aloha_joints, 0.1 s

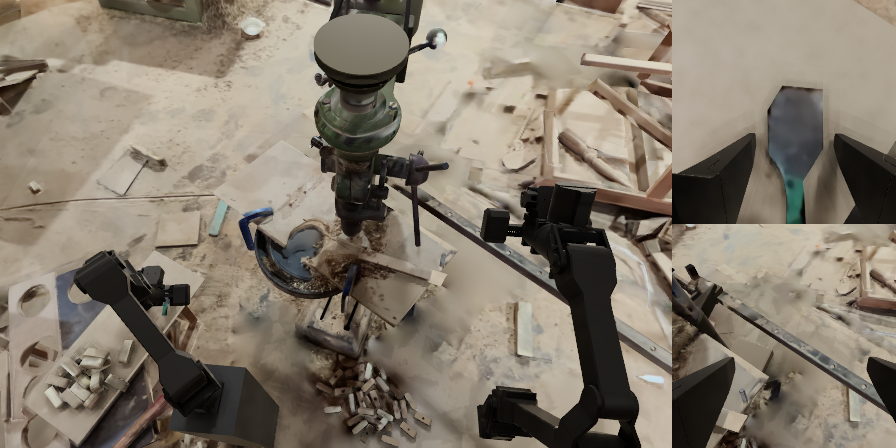R joints -1 70 72 -45 -1 -1, 351 -313 276, 74 0 -67, 1 -100 0, 86. L joints 47 150 64 13 13 37, 294 567 -216, 35 5 -94, 14 -99 0, 52. Camera -109 27 979, 51 3 -86, 8 -100 1
[0.816, 2.624, 1.111, 0.225, 0.219, 0.647, 0.61, -0.012, 1.226, 1.265, -0.778, -0.012, -0.016, 1.00]

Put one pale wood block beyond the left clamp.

[0.817, 2.603, 1.109, 0.204, 0.218, 0.647, 0.58, -0.012, 1.226, 1.265, -0.778, -0.012, -0.017, 1.00]
